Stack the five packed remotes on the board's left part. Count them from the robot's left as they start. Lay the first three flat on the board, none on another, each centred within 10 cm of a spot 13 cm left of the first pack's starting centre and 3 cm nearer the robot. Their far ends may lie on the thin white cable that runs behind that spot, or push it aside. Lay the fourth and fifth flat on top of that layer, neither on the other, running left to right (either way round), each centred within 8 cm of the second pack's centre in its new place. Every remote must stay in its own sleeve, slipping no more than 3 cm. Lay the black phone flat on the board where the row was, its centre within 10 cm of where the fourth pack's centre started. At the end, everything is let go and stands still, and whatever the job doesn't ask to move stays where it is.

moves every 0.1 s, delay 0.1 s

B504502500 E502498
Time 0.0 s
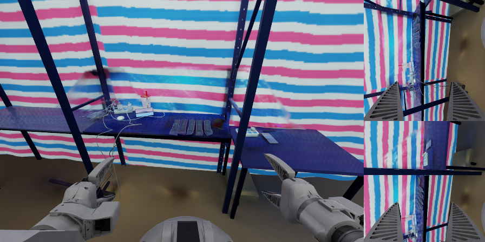C527 R569597344499536593503593464119e535562186 L440597339500537593500593463119e456560177 E500527

B509505500
B513507500
B516509500
B518511500
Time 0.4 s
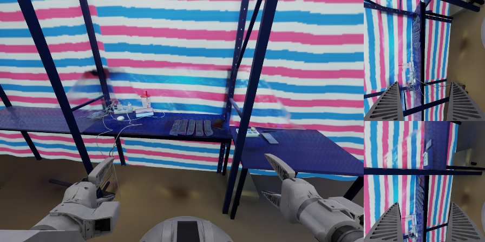C527 R569601343499536593503593464119e535567186 L440601339500537593500593463119e455564177 E500527

B519512500
B519512500
B519512500
B519512500
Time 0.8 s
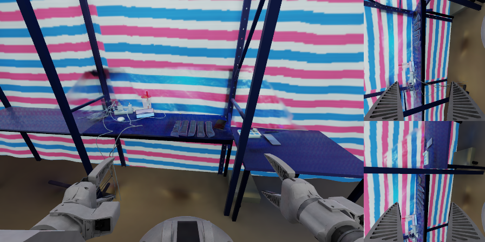C527 R568603340499536593503593464119e533569183 L438603336500537593500593463119e454566174 E500527

B519512500
B519512500
B519512500
B520512500
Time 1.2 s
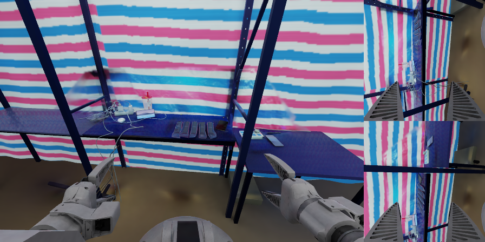C527 R570598340499536593503593464119e536564183 L441598336500537593500593463119e456561174 E500527

B520512500
B520512500
B519513500
B519513500
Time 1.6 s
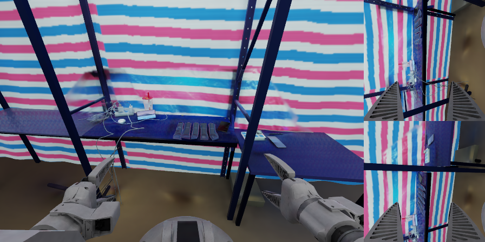C527 R570599343497536593504593464119e538565185 L441599336498537593500593463119e459562175 E500527

B519513500
B519512500
B519512500
B519512500
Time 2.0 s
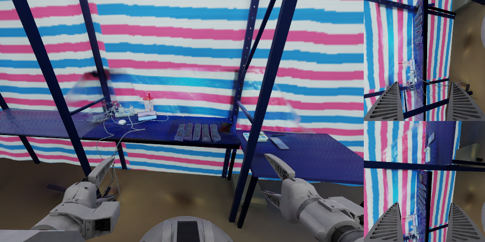C528 R568599340499536593503593464119e533565182 L438599335500537593500593463119e454562174 E500527

B519512500
B519512500
B519512500
B519512500
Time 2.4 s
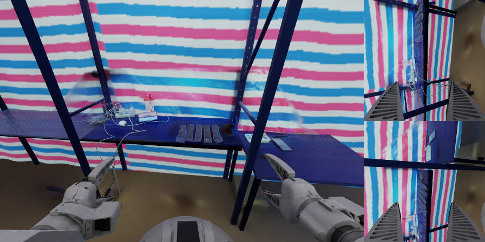C527 R569599342499536593503593464119e534565185 L440599338500537593499593463119e455562177 E500527

B520512500
B520512500
B520512500
B519512500
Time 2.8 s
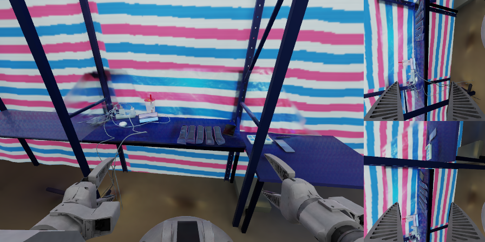C527 R570599343500536593503593464119e535564186 L441599340501537593499593463119e455561178 E500527

B519512500
B519512500
B519512500
B519513500
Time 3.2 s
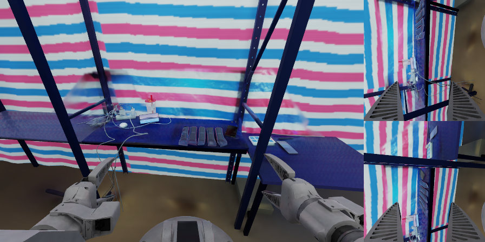C527 R571600342500536593503593464119e536565185 L442600338501537593499593463119e456562177 E500527

B519513500
B519513500
B519512500
B519512500
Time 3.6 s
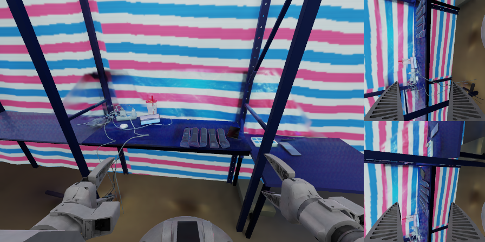C527 R567597339501536593502593464119e529562182 L437597337502537593499593463119e450559175 E500527

B519512500
B519512500
B520512500
B520512500
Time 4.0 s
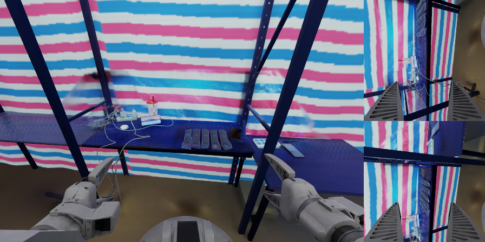C527 R570600343499536593503593464119e536566186 L441600339500537593500593463119e457563177 E500527

B520512500
B519512500
B519512500
B519512500
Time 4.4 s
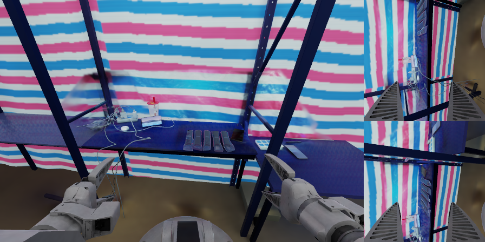C527 R572601340499536593503593464119e539567183 L443601335499537593500593463119e459564174 E500527

B519512500
B519512500
B519513500
B519513500
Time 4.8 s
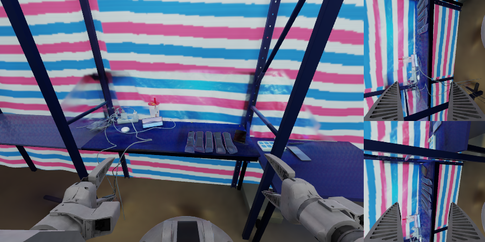C527 R569596339498536593503593464119e535562181 L440596333499537593500593463119e456559172 E500527

B519513500
B520512500
B520512500
B520512500
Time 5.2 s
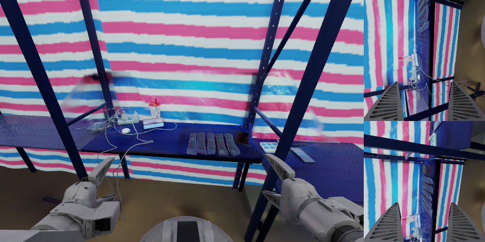C527 R569598342500536593503593464119e534564185 L440598338500537593499593463119e455561177 E500527

B519512500
B519512500
B519512500
B519512500
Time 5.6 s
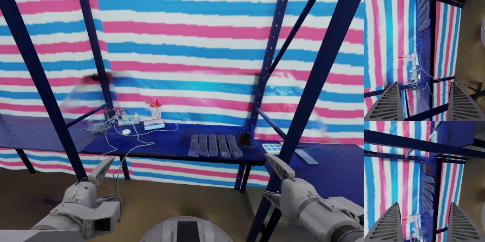C528 R569601343499536593503593464119e535566186 L440601338500537593500593463119e456563177 E500527

B519512500
B519512500
B519512500
B519512500
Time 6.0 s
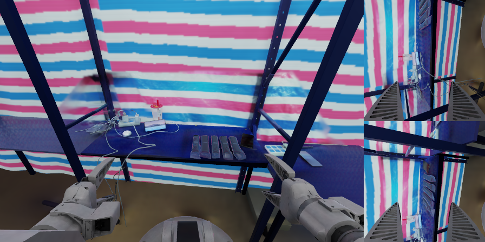C526 R570597345499536593503593464119e536562188 L441597341500537593500593463119e456559179 E500527

B519512500
B519512500
B519513500
B519513500
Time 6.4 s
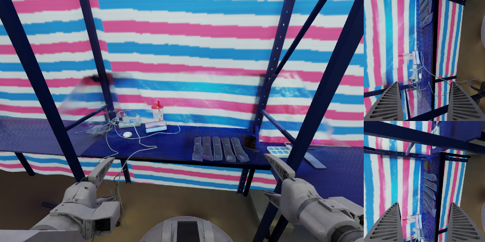C527 R571600339500536593502593464119e534566182 L441600336501537593499593463119e454563174 E500527

B520513500
B520512500
B520512500
B519512500
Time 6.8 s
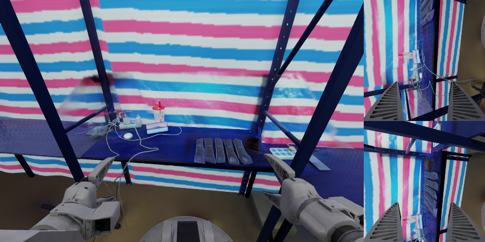C527 R568602341499536593503593464119e533568184 L439602337500537593500593463119e454565176 E500527

B519512500
B519512500
B519512500
B519512500
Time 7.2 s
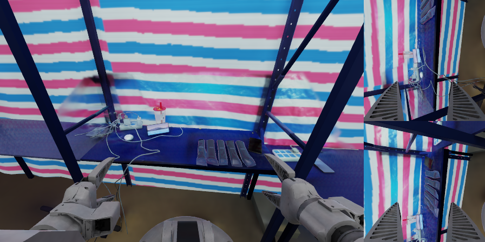C528 R571599345498536593504593464119e539565188 L442599339498537593500593463119e460562178 E500527

B519512500
B519512500
B519512500
B519512500
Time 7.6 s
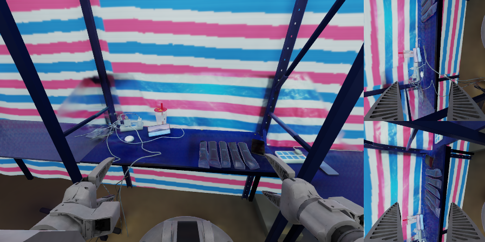C527 R570599344499536593503593464119e536565187 L441599339500537593500593463119e457562178 E500527

B520512500
B520512500
B520513500
B519513500
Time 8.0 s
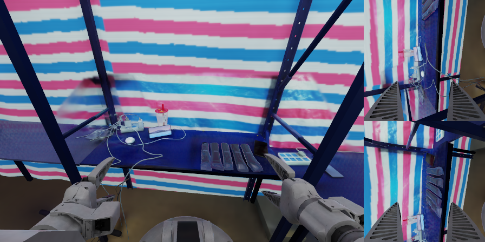C527 R572600342500536593503593464119e536566185 L443600339501537593499593463119e457563177 E500527

B519513500
B519512500
B519512500
B519512500
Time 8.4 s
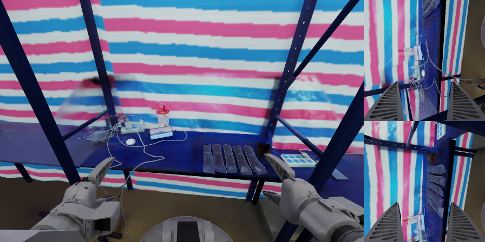C527 R568600343499536593503593464119e533565186 L439600339500537593500593463119e454562177 E500527

B519512500
B519512500
B519512500
B519512500
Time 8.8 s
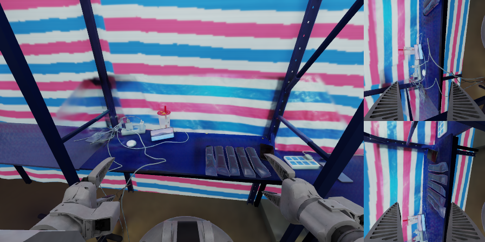C527 R571599341498536593503593464119e538565183 L441600335499537593500593463119e459562174 E500527

B519512500
B519512500
B520512500
B520512500
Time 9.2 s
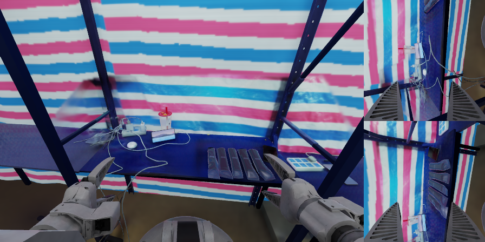C527 R569597342499536593503593464119e534563185 L439597338500537593500593463119e454560176 E500527

B520512500
B519513500
B519513500
B519513500
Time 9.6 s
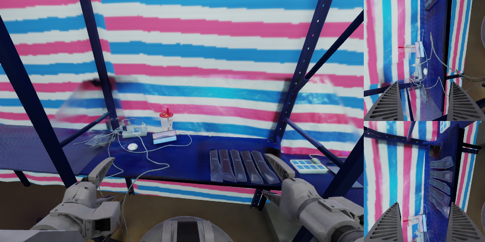C527 R570599343499536593503593464119e536565186 L441599339500537593500593463119e456562177 E500527

B519512500
B519512500
B519512500
B519512500
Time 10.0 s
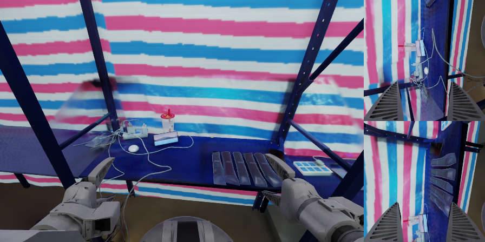C527 R569597340499536593503593464119e534562183 L440597336500537593499593463119e454559174 E500527

B519512500
B519512500
B519512500
B519512500
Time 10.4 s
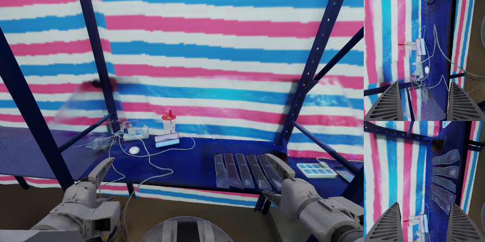C527 R570598343499536593503593464119e536564185 L441598338500537593500593463119e457561177 E500527

B520512500
B520512500
B520512500
B519512500
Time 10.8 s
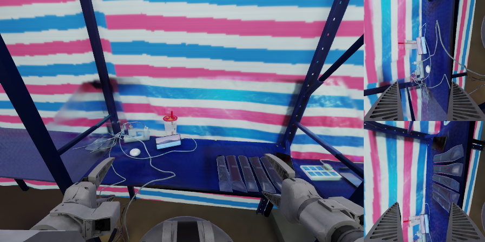C527 R570598345497536593504593464119e538564187 L440598338498537593500593463119e459561176 E500527

B519512500
B519512500
B519513500
B519513500
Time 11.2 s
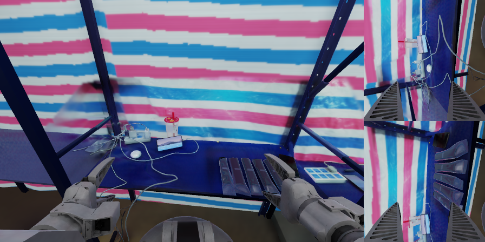C527 R572598344499536593503593464119e538564187 L443599340500537593500593463119e459561178 E500527

B519513500
B519512500
B519512500
B519512500
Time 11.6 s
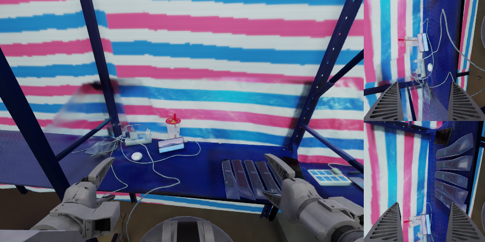C527 R569600345499536593503593464119e535566188 L440600340500537593500593463119e456563179 E500527

B520512500
B520512500
B520512500
B519512500
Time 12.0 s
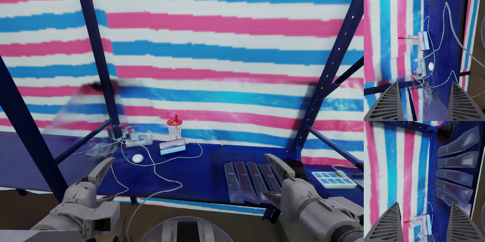C527 R570600342499536593503593464119e534566185 L440600338500537593499593463119e455563177 E500527

B519512500
B519512500
B519512500
B519512500
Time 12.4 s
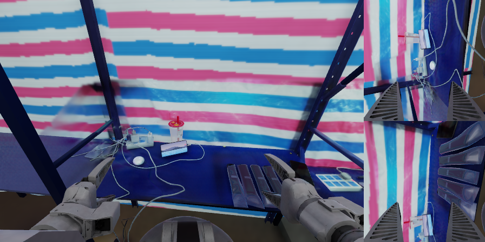C527 R570600341499536593503593464119e535566184 L441601337500537593500593463119e456563175 E500527

B519512500
B519512500
B519513500
B519513500
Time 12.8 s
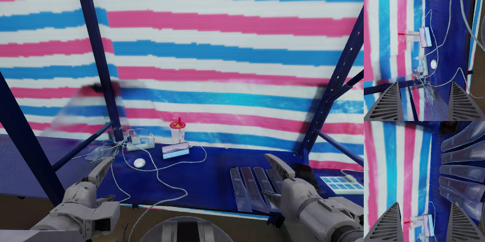C527 R570599345498536593503593464119e537565188 L441600340499537593500593463119e458562178 E500527

B519513500
B515510500
B511507500
B507505500
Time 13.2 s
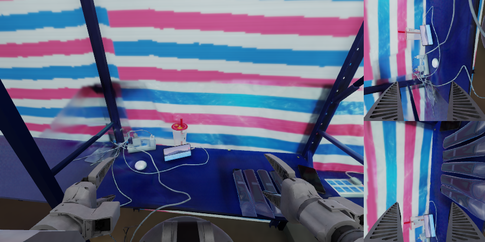C528 R571597340499536593503593464119e537563183 L442597336500537593500593463119e457560174 E500527

B504503500
hold
hold
hold
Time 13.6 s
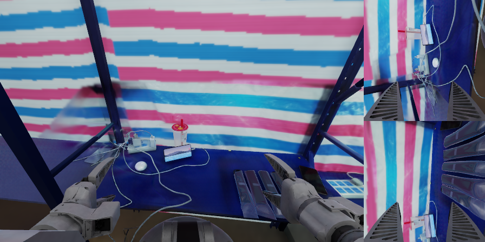C526 R576597344499536593503593464119e542564187 L446597339500537593500593463119e462560177 E500527

hold
R491502512498499501460
R483504524496498503460
R488499521498498502460e523528511
R488499522498498501485e531531514
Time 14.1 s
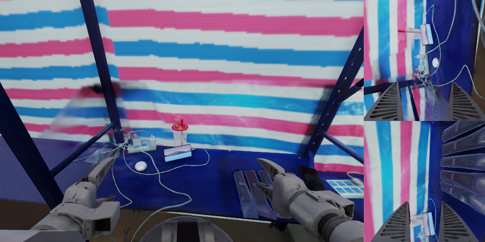C526 R572599348496540592502592460071e543570192 L446597339500537593500593463119e462560177 E500527

R481505526495497501494
R480503530495496501500
R484501530495496500500e520539543
R485502528495496499500e522535543
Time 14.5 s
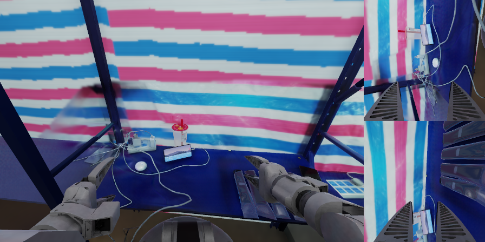C526 R565602357492547588502588453059e551583202 L446597339500537593500593463119e462560177 E500527

R487501524496496498500
R490501520497497498500
R491504519497495497500
R495504512495497496500e679485546
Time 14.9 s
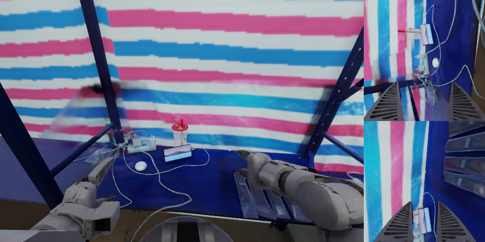C526 R560603365488551585506586449059e564593217 L446597339500537593500593463119e462560177 E500527

R495507513492496494500e693457583
R497515518488493489500e683423622
R504524523484491483500e652405640
R521527525483492477500e616397635
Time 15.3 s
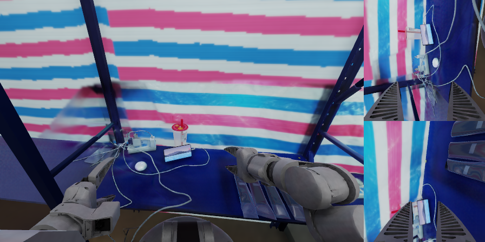C526 R548604368478556580511583445059e605588234 L446597339500537593500593463119e462560177 E500527

R543523530485494473500e582396617
R555514531488496473500e554403592
R553506531490496476500e534414573
R545500529491495478500e522420561
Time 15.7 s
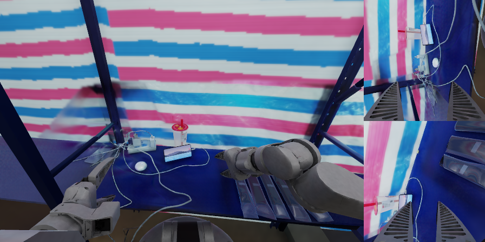C526 R546615370481573566535568435059e628567266 L446597339500537593500593463119e462560177 E500527

R537497526492493479500e513424556
R531496523491490479500e507423554
R528496521491487477500e501420554
R528496519491485476500e496419552
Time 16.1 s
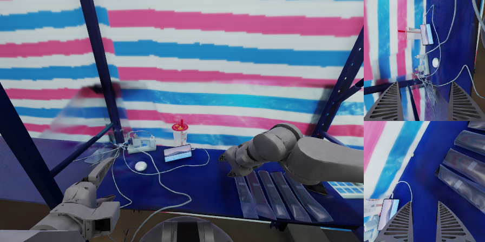C526 R553621372489582556551553432059e632549281 L446597339500537593500593463119e462560177 E500527

R527496518491483475500e492420551
R528495517492482475500e489425545
R527493517493481476500e486433539
R520491517496481481500e487448528
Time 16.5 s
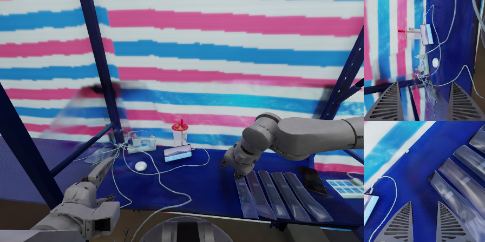C526 R561627372502591542573527438059e630531294 L446597339500537593500593463119e462560177 E500527

R511495511497483486500
R508505500495483489500
R511511494494483489500
R512511494495483492500e498480501
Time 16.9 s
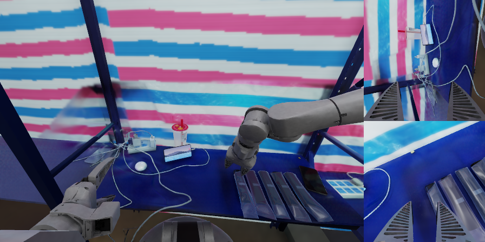C526 R567627374510592537590508456059e627518301 L446597339500537593500593463119e462560177 E500527

R511509495496484495500e499477499
R506501501499488497500
R505500501500490498500
R504504498499491499500e499484498
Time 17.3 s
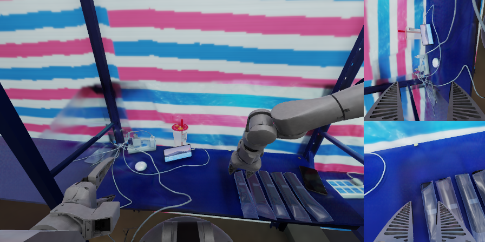C526 R571631372510593535597500474059e626512301 L446597339500537593500593463119e462560177 E500527

R505504497498493499500e497481500
R502499501499494499500
R501500500500496500500
R502502498499496500500
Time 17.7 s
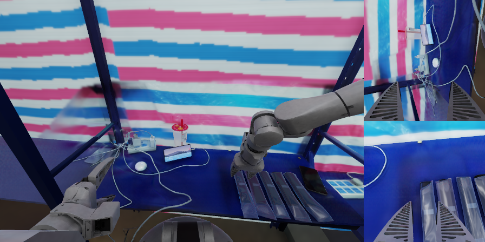C526 R573632371508594534598498483059e626507300 L446597339500537593500593463119e462560177 E500527

R503502497499495501500e498487499
R504503498499494501500e499486498
R502498502500495500500
R501499502
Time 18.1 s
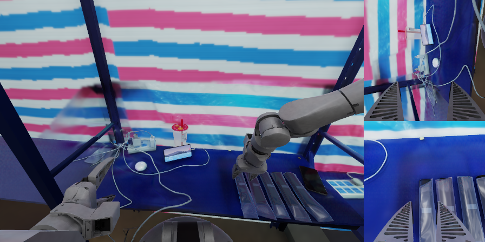C526 R574633370505594533599499489059e626504299 L446597339500537593500593463119e462560177 E500527

hold
hold
hold
hold
hold
